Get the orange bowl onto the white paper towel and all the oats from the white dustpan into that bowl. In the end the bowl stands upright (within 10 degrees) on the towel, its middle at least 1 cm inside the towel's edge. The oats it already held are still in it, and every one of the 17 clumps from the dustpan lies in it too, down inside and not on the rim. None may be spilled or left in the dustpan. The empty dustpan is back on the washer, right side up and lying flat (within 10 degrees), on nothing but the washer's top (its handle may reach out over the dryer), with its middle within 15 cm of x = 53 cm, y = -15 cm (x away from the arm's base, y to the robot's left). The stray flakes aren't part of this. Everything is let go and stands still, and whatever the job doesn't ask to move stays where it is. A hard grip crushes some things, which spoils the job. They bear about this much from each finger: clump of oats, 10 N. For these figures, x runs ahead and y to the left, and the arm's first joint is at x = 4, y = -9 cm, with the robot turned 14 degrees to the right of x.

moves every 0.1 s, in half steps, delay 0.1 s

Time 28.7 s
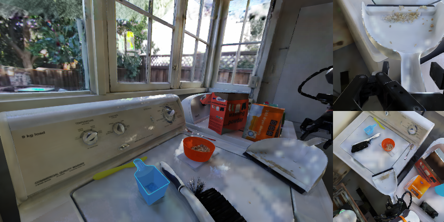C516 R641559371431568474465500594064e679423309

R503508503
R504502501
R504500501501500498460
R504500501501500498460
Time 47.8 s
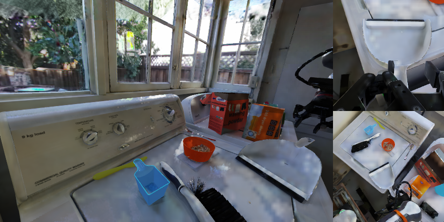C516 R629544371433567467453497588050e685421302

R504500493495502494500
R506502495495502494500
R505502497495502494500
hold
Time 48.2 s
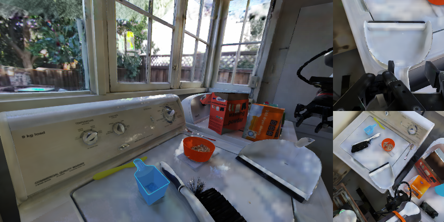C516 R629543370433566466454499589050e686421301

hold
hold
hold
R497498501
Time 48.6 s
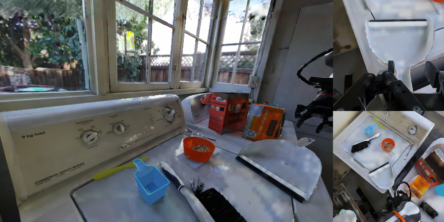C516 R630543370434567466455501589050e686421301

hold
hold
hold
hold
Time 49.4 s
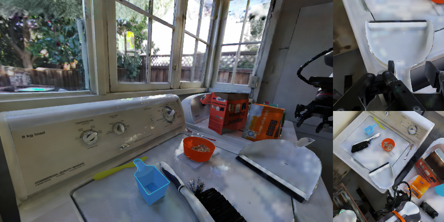C516 R629542370434567466454500589050e686421301

hold
hold
hold
hold
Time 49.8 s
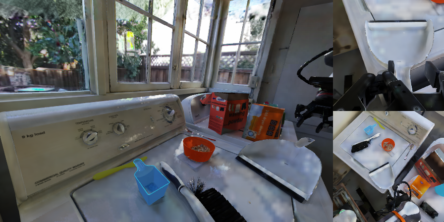C516 R630543370434567466455500589050e686421301

hold
hold
hold
hold
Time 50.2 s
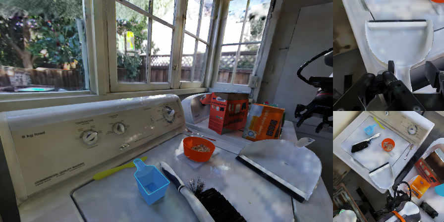C516 R630543370434567466455500589050e686421301

done
